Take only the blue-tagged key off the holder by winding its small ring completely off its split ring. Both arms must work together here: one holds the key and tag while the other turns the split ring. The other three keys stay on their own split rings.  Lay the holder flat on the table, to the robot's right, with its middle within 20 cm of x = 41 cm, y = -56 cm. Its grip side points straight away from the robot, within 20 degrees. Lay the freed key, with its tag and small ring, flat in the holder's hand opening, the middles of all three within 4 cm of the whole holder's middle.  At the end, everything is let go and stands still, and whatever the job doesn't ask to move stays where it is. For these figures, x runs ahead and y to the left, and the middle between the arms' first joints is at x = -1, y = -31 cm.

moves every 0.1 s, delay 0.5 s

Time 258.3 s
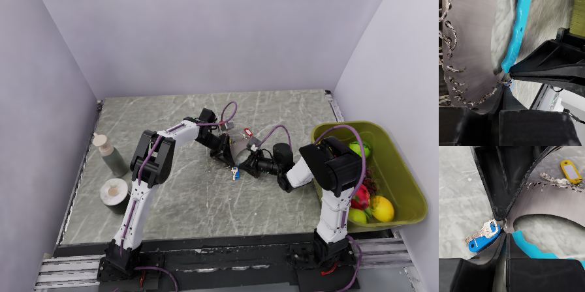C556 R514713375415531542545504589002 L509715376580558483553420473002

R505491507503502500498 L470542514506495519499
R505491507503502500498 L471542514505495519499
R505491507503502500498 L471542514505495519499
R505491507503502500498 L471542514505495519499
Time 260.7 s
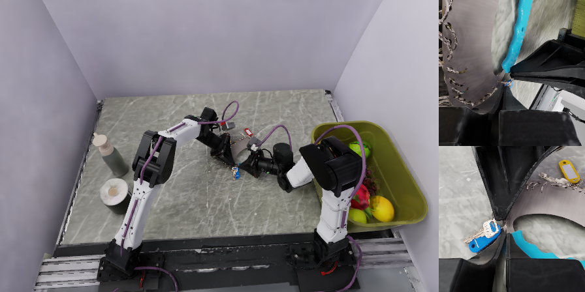C556 R514713375415531543546503589002 L509714376578560482556420477002

R503493506 L481531522504493511499
R503494506 L480531523504493511499
R503493506 L481533524504493511499
R503493506 L481535524504493511499
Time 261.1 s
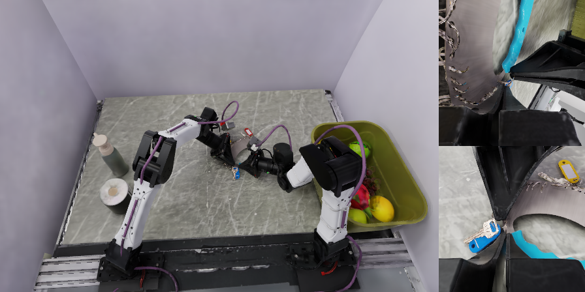C556 R514713375415531543546503589002 L509714376578560482556420478002

R503493506 L482536526504493511499
R503493505 L482538526504493510499
R502493505 L482539526504493510499
R501492504 L482540526504493510499
R501492504 L482542526504493511499
R501492503 L482543527504493511499
R500492502 L481545527505493512499
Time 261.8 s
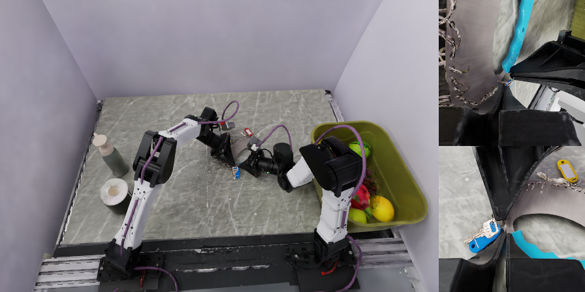C556 R515713376416531544547503588002 L509715377578559481556420478002

R498492502502498501498 L481546527505493512499
R497492501503498502498 L480548527506492513499
R497492501503498502498 L480550528506492513499
R496492501503498502498 L479551528506492513499
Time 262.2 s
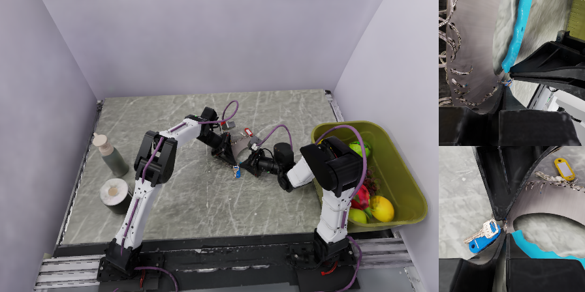C556 R516713376417532545549503587002 L510715378580557480553418479002

R496491501503498502498 L480553529506493513499
R496491501503498502498 L480554530506493513499
R496491500503497502498 L480556530507492514499
R495491500503497502498 L478556529508492515499
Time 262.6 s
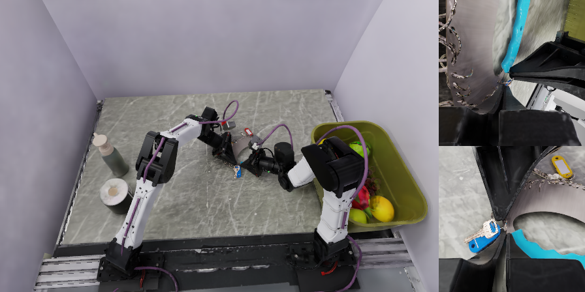C556 R516713376417532546549503587002 L511715378580556480553417480002

R494492499503497502498 L478556528509492515499
R494492500503497502498 L478555529509492515499
R494492500503497502498 L478555528509492515499
R494492500503497502498 L478555528509492515499
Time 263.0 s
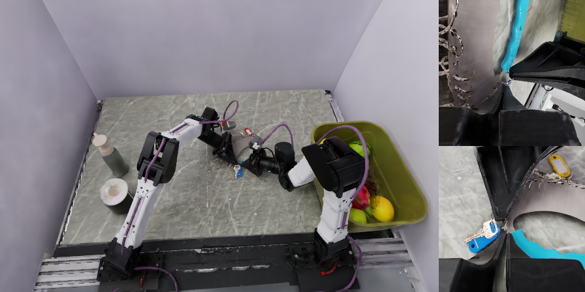C556 R517713377418532546550503587002 L512715378582553478550415482002

R495492500503497502498 L478555528509492515499
R495492500503497502498 L478556529509492515499
R495492500503497502498 L478555528509492515499
R495493500503497502498 L479551527508492514499
R495493500502498502498 L481546524508492513499
R495494500502498502498 L483542522507493511499
R495495500502498501498 L484538521507493510499
R496495502503499501498 L487533520508493509499
R497496503503499501498 L489529519508493509499
R497496503503500501498 L491524518508494508499
R498497505503501501498 L494520518509494507499
